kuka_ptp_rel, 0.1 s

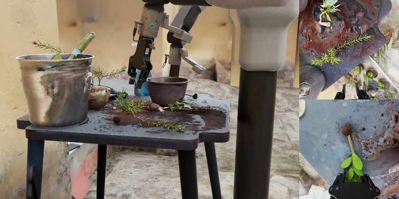R joints -81 120 33 -110 -23 0 43, 312 -302 14, 10 -6 -99, 51 86 0, 31. L joints -34 70 42 -113 26 -14 -77, 393 288 160, 25 -6 -97, -62 75 -21, 28. Camera 244 1334 323, 10 -97 -20, -99 -10 0

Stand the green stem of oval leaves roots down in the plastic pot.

R: GRIP(26.4)
L: GRIP(27.4)
